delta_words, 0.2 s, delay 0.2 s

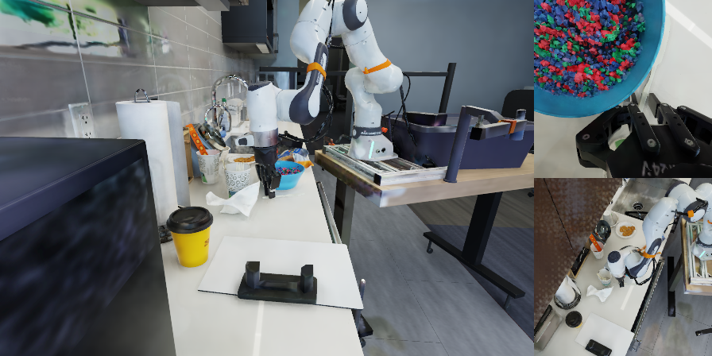R 12 365 860, 10 99 5, 46 0 -89, 26. Camera 380, 0 34 94, 100 -1 0

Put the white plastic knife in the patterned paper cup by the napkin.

R left 5 down 7 near 5 tipaway 0 close 1
